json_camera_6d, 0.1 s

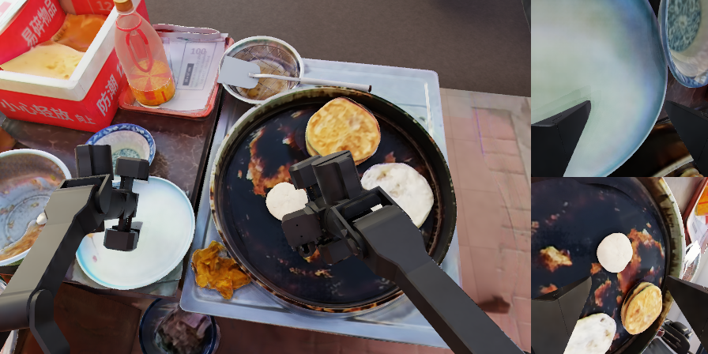R 83 52 658, -26 -8 96, -36 -92 -17, 86. L -276 58 760, 7 5 100, 14 -99 4, 86. Camera 753, 0 -46 -89
{"right": {"position": [0.083, 0.052, 0.658], "rotation": [-0.896, 0.393, -0.208, -0.362, -0.916, -0.171], "gripper": 0.086}, "left": {"position": [-0.276, 0.058, 0.760], "rotation": [-0.988, -0.132, 0.075, 0.136, -0.990, 0.045], "gripper": 0.086}}

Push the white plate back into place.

{"right": {"position": [0.083, 0.052, 0.658], "rotation": [-0.896, 0.393, -0.208, -0.362, -0.916, -0.172], "gripper": 0.086}, "left": {"position": [-0.276, 0.060, 0.766], "rotation": [-0.988, -0.137, 0.079, 0.140, -0.989, 0.046], "gripper": 0.086}}
